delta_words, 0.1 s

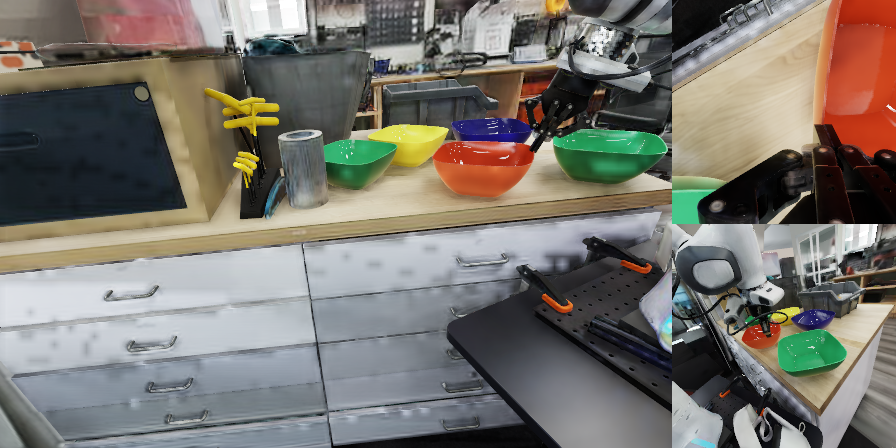R 407 214 685, -32 94 11, -85 -33 41, 2. Camera 311, -4 47 88, 100 8 0

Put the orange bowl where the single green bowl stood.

R right 4 down 2 away 11 tipaway 2 cw 1 tipright 1 open 32
